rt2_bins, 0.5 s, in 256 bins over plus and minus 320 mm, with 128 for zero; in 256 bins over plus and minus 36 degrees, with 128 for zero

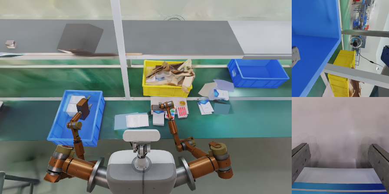R 586 -170 35, 43 -2 -90, -5 -100 0, 56. L 562 430 215, 91 -26 -32, 30 -8 95, 84. Camera -162 -3 1380, 55 -3 -84, -2 -100 2

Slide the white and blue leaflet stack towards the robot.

0 99 132 129 129 155 133 90 123 89 153 115 88 65 1
